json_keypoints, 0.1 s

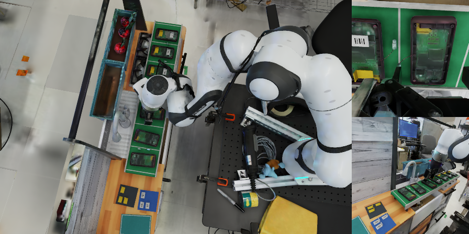R 636 -99 98, 17 2 -99, -9 100 0, 84. Camera 455 201 1291, 5 -24 -97, -98 -19 0
{"arm": {"points": [615.5, -101.7, 216.1, 640.7, -151.5, 97.7, 631.0, -47.5, 98.0]}}

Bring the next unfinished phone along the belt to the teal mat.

{"arm": {"points": [612.5, -101.9, 214.2, 637.6, -152.0, 95.9, 628.0, -47.9, 95.9]}}
